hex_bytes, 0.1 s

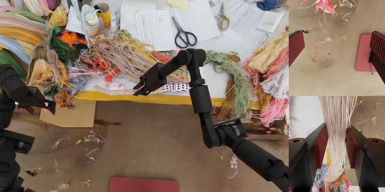R -18 1060 490, -50 87 1, 4 4 -100, 23. L -435 1030 366, -2 100 -2, 100 2 -2, 86. Camera 1133, 2 92 40, 100 -2 0

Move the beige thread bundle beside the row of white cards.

7AE8098737F87FC7FBC93800800800800800800000
